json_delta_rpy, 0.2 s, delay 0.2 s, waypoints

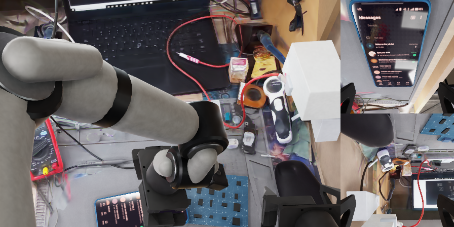R 254 -182 127, 79 -1 -61, 3 100 2, 89. L 279 55 72, -5 32 -95, -99 -12 2, 89. Camera 16 38 821, 50 -4 -87, -8 -100 0

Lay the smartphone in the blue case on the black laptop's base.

{"left": {"position": {"x": 2.4, "y": 2.0, "z": 0.0}, "rotation": {"roll": 0.3, "pitch": -0.4, "yaw": 0.1}}}
